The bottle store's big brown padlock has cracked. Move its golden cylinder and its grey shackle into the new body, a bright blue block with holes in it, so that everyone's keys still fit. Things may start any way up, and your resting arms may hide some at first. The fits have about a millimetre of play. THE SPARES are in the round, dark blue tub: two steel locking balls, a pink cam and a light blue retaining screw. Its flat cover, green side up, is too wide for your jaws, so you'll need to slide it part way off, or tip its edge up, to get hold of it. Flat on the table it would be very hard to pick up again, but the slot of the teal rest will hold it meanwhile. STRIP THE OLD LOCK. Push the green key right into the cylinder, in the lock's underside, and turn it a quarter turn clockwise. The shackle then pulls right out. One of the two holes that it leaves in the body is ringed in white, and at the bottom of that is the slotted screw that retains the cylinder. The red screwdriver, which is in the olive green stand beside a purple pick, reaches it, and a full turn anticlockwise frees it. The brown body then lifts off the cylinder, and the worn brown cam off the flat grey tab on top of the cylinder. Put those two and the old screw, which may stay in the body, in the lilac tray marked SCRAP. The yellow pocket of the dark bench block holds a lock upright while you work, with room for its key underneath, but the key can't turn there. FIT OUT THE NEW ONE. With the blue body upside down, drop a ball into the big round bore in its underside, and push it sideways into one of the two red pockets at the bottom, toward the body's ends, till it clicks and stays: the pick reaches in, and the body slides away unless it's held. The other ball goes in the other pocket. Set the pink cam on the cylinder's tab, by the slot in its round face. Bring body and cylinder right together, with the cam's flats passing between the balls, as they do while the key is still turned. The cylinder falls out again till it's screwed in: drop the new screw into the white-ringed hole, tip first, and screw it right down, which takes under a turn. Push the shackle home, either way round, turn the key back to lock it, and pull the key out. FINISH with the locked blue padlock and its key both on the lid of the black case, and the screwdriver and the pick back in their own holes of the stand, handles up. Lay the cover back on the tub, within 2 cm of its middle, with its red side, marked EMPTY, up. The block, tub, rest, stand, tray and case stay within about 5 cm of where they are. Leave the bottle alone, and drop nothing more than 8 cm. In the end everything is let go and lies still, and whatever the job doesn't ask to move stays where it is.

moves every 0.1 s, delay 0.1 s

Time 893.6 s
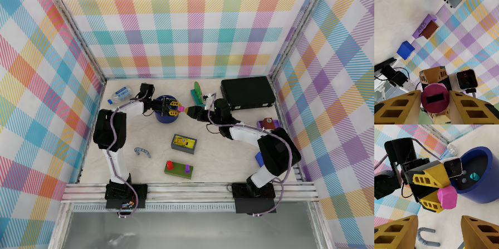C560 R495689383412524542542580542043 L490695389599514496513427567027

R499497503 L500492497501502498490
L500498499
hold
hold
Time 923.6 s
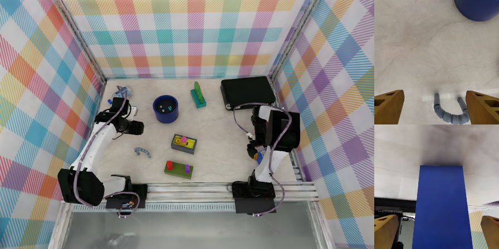C560 R592733335522574436594501533085 L432704362507593537599498488064

R500500500499500500460 L500500500500500500460
R500500500500500500460 L500500500500500500479
R500500500500500500460
R499500500499500500461
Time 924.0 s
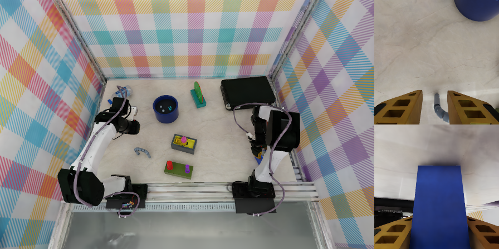C560 R592733335522574436594501533040 L432704362507593537599498488024

R499500500500500500460
R499500500500500500460
R499486500 L506501512498503501500
R500473500 L512502524495506502500
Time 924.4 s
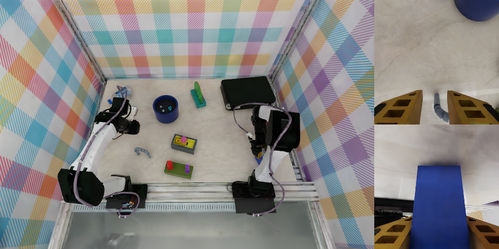C560 R592733335522574436594501533040 L432705363507593536599498488024

R496466501501502501490 L519502536493509503500
R493460499500504501490 L523499541494511503500
R489459494499506502490 L524498538494511503500
R483467494499510503490 L524499535494512503500
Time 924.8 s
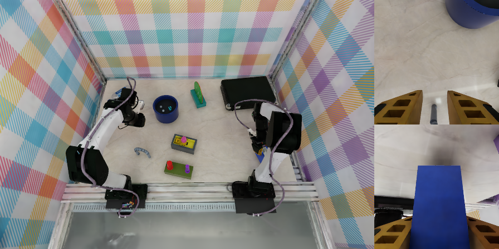C560 R592727339521577440595499532040 L439707375508596529598498480024

R478474497501513503490 L525502533493512503500
R474480500502516504490 L526503531492512503500
R479482499502512503490 L518502519493510503500
R477483501502513503490 L519505517493510502500
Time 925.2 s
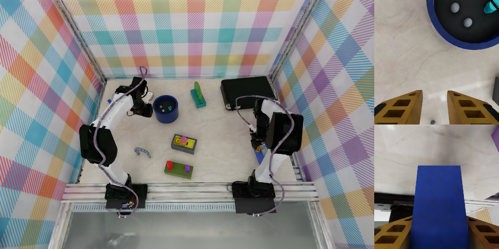C560 R588724341512580441598500521040 L447708388508597524596499471024

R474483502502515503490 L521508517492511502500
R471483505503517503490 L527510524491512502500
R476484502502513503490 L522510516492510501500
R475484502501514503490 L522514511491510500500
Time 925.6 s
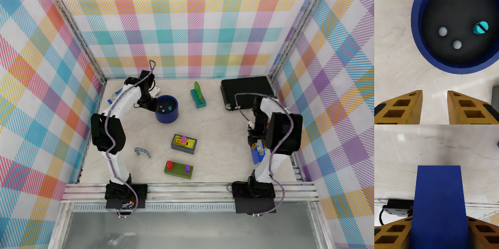C560 R583724345504583445600501510040 L454711397508598519593500463024

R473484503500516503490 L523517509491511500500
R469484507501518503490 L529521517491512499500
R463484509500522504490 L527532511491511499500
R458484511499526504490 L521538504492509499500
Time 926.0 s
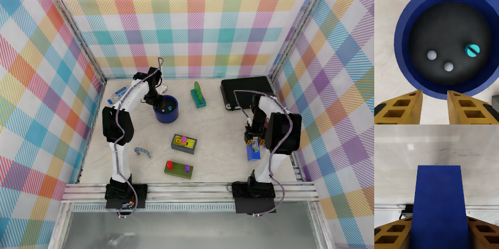C560 R577722349496586449600502496040 L460716404509599514590498456024

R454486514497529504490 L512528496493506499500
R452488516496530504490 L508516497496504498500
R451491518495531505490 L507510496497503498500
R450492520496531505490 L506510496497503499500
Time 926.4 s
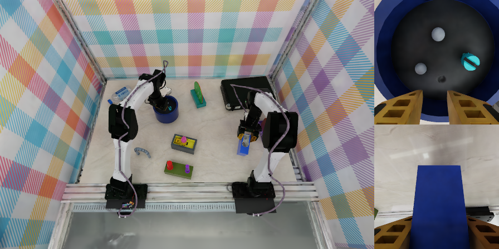C560 R566721356483587453596504473040 L461721404509599511588497453024

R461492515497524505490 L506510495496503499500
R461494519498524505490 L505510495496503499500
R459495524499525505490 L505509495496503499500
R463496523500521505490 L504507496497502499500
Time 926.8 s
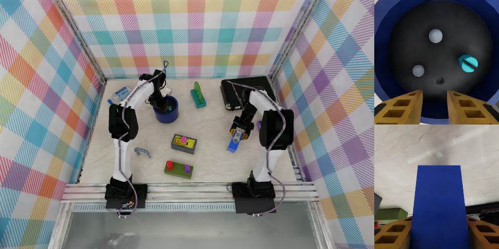C560 R558720360473586456588503453040 L462722403510599509588495452024

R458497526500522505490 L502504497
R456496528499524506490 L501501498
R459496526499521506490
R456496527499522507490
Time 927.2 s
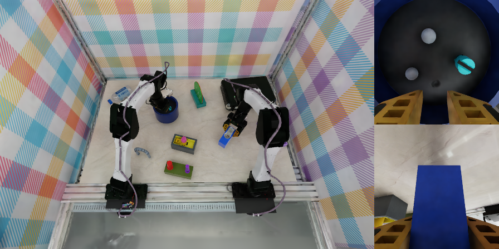C560 R549721366466586461578503438040 L463723403511599508587494451024

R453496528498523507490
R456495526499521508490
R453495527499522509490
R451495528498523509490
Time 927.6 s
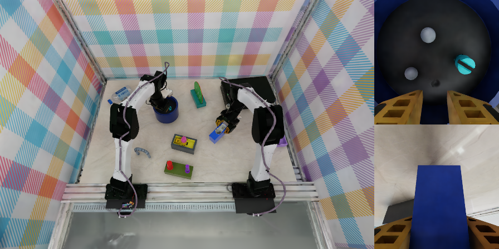C560 R540723371459585466566502425040 L463723403511599507587494451024

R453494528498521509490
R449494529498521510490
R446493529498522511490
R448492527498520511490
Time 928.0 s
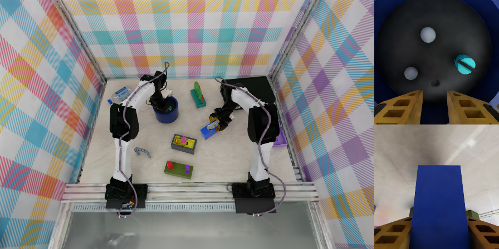C560 R530725377453584472551500414040 L463723403511599507587494451024

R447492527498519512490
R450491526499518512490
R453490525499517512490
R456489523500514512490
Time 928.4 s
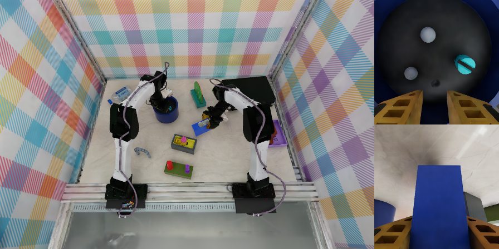C560 R520727381447582477536498407040 L463723403511599507587494451024

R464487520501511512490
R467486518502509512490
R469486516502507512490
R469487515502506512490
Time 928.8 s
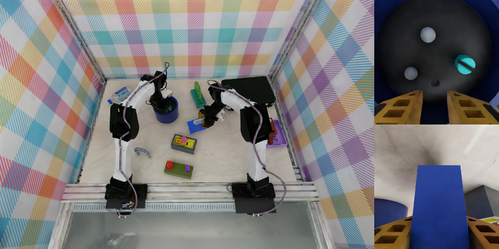C560 R515727384444581482527497404040 L463723403511599507587494451024

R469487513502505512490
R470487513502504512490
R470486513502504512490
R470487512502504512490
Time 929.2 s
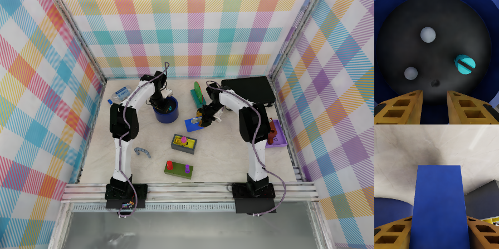C560 R512728385442580484522496403040 L463723403511599507587494451024

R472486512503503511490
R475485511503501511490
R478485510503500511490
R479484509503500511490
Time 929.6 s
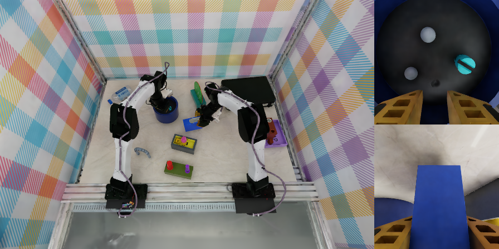C560 R510729385442580485520496402040 L463723403511599507587494451024

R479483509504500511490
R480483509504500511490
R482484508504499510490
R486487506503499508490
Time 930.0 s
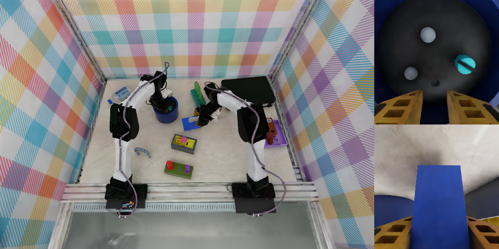C560 R507727387438577486519498402040 L463723403511599507587494451024

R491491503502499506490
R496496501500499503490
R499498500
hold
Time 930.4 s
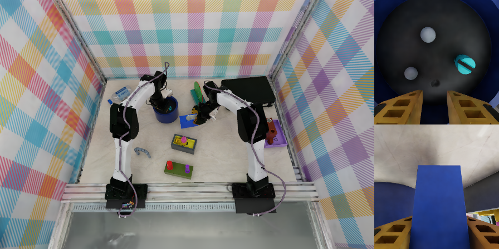C560 R505724388434574487520501402040 L463723403511599507587494451024

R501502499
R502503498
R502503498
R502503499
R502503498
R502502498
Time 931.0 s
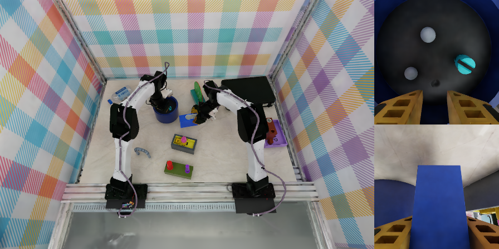C560 R504724388434574487520501402040 L463723403511599507587494451024

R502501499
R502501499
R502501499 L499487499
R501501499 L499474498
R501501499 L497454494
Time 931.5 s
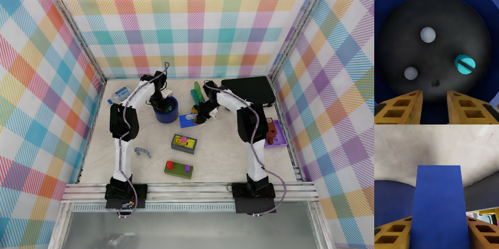C560 R504724388434574487520501402040 L463723402511599507587494451024

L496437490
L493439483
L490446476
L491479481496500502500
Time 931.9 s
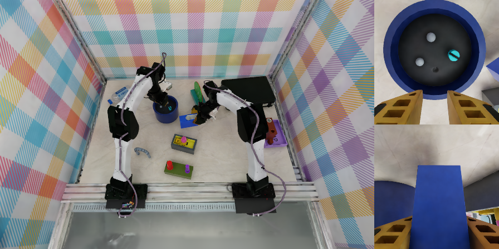C560 R505724388434574486520500402040 L463707402512599510587494451024

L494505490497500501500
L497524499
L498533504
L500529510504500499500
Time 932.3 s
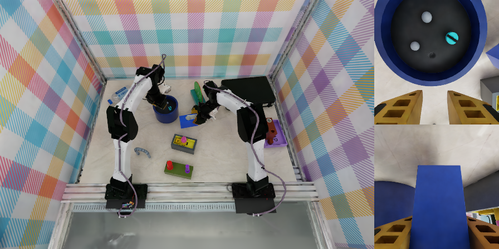C560 R505725388434574486520500402040 L461714397509600502587493451024

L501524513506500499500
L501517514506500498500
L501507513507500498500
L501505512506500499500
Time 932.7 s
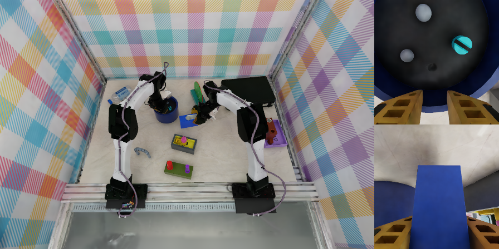C560 R505725388434574486520500402040 L462723399510599504587493451024

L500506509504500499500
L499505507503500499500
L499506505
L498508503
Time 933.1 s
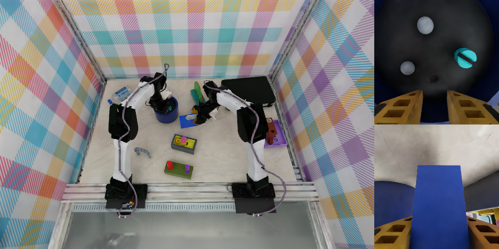C560 R505725388434574486520500402040 L463725401511599507587494451024

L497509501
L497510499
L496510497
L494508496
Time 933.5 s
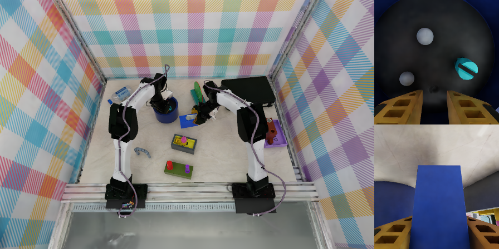C560 R505725388434574486520500402040 L464726403513599510587494451024

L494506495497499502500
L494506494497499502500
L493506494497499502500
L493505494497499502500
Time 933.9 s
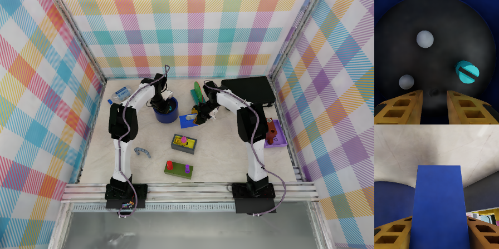C560 R505725388434574486520500402040 L464727403513599511587494451024

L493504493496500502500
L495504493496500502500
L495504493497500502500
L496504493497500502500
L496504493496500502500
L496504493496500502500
